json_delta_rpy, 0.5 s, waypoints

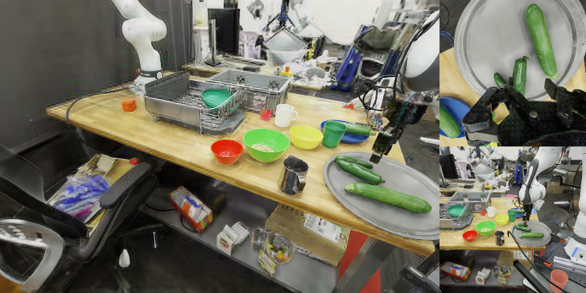R 412 -107 104, -1 0 -100, -20 98 1, 59. Camera 186 519 444, 74 -39 -55, -45 -89 2

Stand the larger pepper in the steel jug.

{"arm": {"position": {"x": 3.7, "y": -10.8, "z": -83.3}, "rotation": {"roll": -0.4, "pitch": -0.4, "yaw": -1.7}, "grip": 0.70}}
